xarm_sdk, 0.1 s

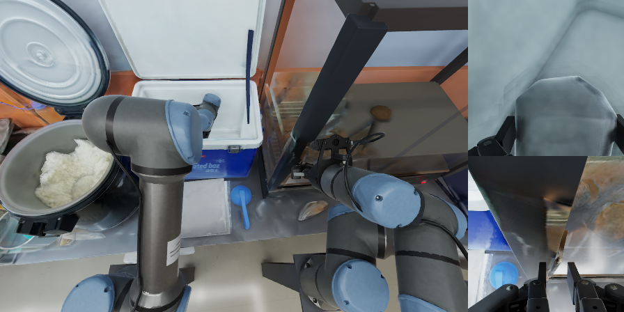R 312 -238 404, 58 2 -82, 4 -100 0, 22. L 544 155 65, -41 37 -83, 83 54 -17, 87. Camera 71 -1 942, 47 -5 -88, -5 -100 3
right.set_servo_cartesian([311.9, -237.8, 403.6, 180.0, -35.2, 2.2])
right.set_gripper_position(217)
left.set_servo_cartesian([544.2, 155.4, 65.0, -168.7, -31.9, 116.9])
left.set_gripper_position(848)

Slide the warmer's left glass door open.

right.set_servo_cartesian([315.9, -238.0, 396.1, 179.8, -35.1, 2.3])
right.set_gripper_position(130)
left.set_servo_cartesian([544.2, 155.4, 65.1, -168.7, -31.9, 116.9])
